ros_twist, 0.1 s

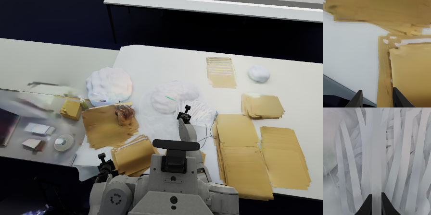R 711 -108 110, 68 -8 -73, -26 -96 -13, 10. L 262 432 132, 66 22 -72, 41 -91 10, 32. Camera -131 45 1433, 57 3 -82, 7 -100 2

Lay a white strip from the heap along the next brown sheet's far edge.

right_twist: {linear: {x: -0.211, y: -0.049, z: -0.012}, angular: {x: -0.12, y: -0.03, z: 0.96}}
right_gripper: {position: 0.004}
left_twist: {linear: {x: 0.000, y: 0.000, z: 0.000}, angular: {x: 0.00, y: 0.00, z: 0.00}}
left_gripper: {position: 0.032}
